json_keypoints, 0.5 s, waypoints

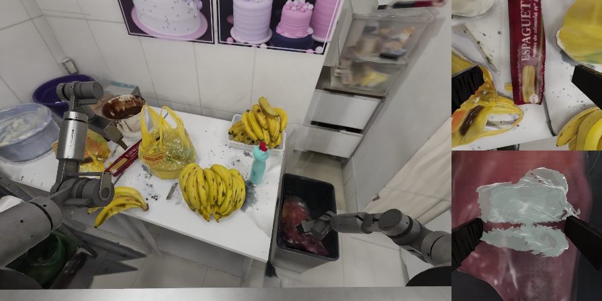R 518 -447 -371, 20 4 -98, 21 -98 0, 85. L 716 475 127, 18 -10 -98, -50 -86 -1, 96. Base. Camera 61 -1 808, 66 0 -75, -1 -100 0
{"right": {"points": [494.8, -452.0, -253.9, 507.5, -395.5, -371.3, 529.4, -498.1, -371.5]}, "left": {"points": [694.1, 487.4, 244.5, 687.0, 425.2, 126.8, 745.3, 525.5, 127.5]}, "base": [0.0, 0.0, 0.000]}

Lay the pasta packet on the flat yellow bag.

{"right": {"points": [495.8, -451.8, -254.1, 508.2, -390.2, -371.5, 532.6, -503.3, -371.3]}, "left": {"points": [693.9, 487.3, 246.4, 687.1, 425.3, 128.7, 745.2, 525.4, 129.5]}, "base": [-0.4, 0.9, 0.001]}
